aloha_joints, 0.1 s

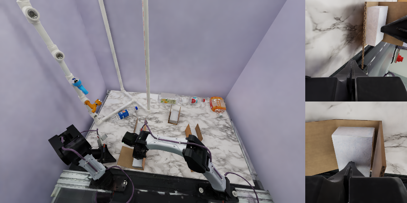R joints 72 131 108 -57 9 74, 141 154 50, 20 13 -97, -4 -99 -14, 0. L joints 54 98 34 -66 46 63, 117 302 44, 30 -79 -54, -2 -57 82, 0. Camera -130 58 851, 68 4 -73, 7 -100 2
[0.948, 1.714, 0.598, -1.153, 0.795, 1.102, 0.00, 1.258, 2.278, 1.892, -0.992, 0.163, 1.288, 0.00]

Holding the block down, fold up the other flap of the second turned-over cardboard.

[0.927, 1.735, 0.557, -1.070, 0.803, 1.078, 0.00, 1.253, 2.296, 1.858, -0.965, 0.171, 1.290, 0.00]
